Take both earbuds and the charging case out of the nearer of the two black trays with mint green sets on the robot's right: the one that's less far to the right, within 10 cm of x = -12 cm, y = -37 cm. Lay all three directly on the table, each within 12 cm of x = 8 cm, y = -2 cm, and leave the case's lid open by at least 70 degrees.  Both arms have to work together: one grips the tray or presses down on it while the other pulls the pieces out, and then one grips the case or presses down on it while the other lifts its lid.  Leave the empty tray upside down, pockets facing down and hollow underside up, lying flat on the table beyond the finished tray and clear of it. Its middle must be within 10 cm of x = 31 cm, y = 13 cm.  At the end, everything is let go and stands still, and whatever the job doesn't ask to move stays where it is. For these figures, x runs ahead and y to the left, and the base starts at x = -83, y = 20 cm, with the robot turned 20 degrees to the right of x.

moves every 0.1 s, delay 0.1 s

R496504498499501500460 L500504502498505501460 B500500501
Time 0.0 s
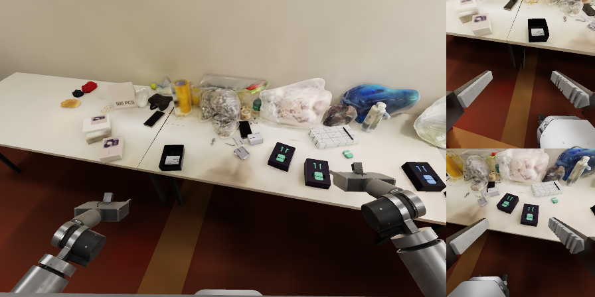C548 R608665368502564577600501496078e612635249 L394692358499570571600503498078e387637241 E500548

R488505498500501500460 L499506505497510502460
R487505498500501500476e505499500 L497506506497510503460
R487505498499501500491e509498501 L497506506498510503468
R489506498 L498507506497511503485
R488506498500501500500 L498506506497510502495
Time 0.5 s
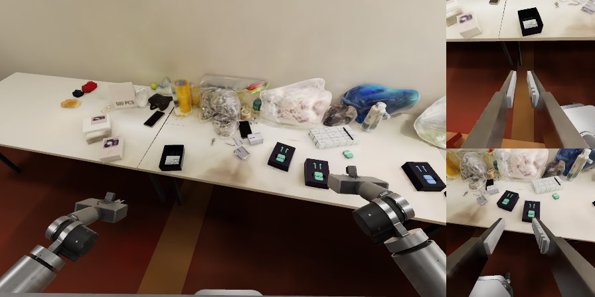C548 R605669367505566575600501492035e612635249 L393697359509576565597507478012e374634248 E500548

R487506498499502500500 L498505506497510502500
R487505498e494500501 L498506506497510503500
R487505498500501500500e496500499 L498506507498510502500
R488506498 L499506506497510502500
R487505498499501500500 L498506506497510503500
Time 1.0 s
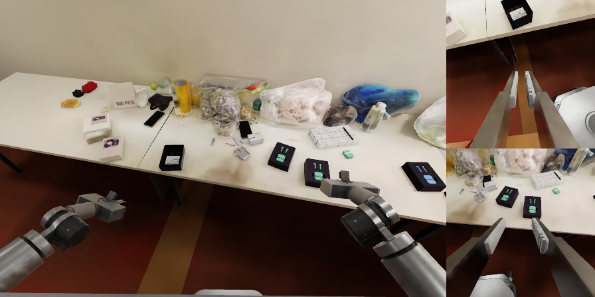C548 R600674365508567574599502488034e608635248 L392702361517580558591510460010e363628257 E500548

R487505497 L499505508498510502500
R486505498500501500500 L499505507497510502500
R487505498 L499506507497510503500
R487505498499501500500 L500506507497510502500
R487506498e498499504 L499506507497510502500
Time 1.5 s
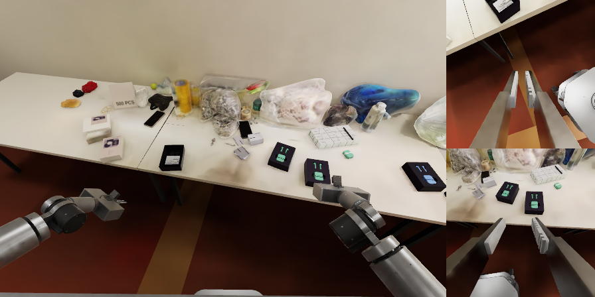C548 R595678362510569572599501485034e604635247 L391707363523585548580511442010e357620270 E500548

R486505499500501500500e500499504 L499505507497510502500
R488505498 L500505507497510502500
R488504498500501500500 L500506508498510502500
R487505499499502500500 L500506508497510502500
R486505499 L501505507497509502500
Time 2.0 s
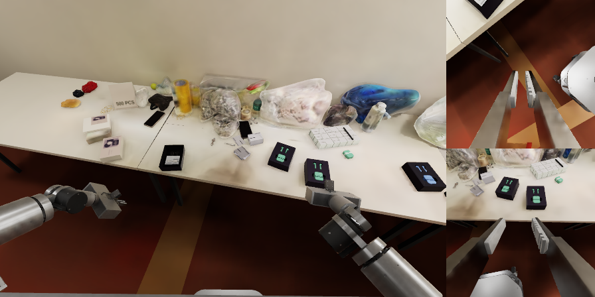C548 R590683360513571570598501481034e601635247 L389711365527589537566511425010e358613283 E500548

R487504498500500500500e501499505 L502505508497509502500
R487505498499501500500e502498506 L501507507497510502500
R488505498 L503505508497510501500
R488505498500501500500 L504505507497509501500
R488507499500501500500 L502506509498508501500
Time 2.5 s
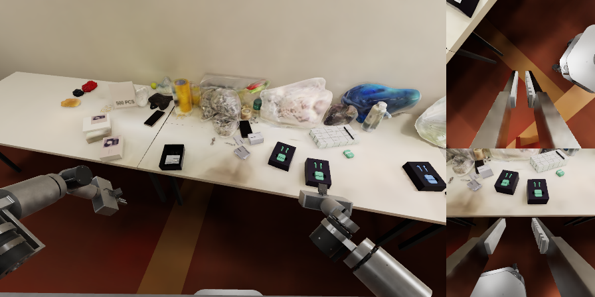C548 R585687357516573567597500477034e599637249 L388714368529593524547508412010e371608298 E500548

R489506499499501500500e501522509 L501507506498508502500
R490504500e504522511 L503505506498507501500
R491504500 L500507505498506502500
R492505499500500500500 L500506505498506502500
R491504500 L501505504499506501500
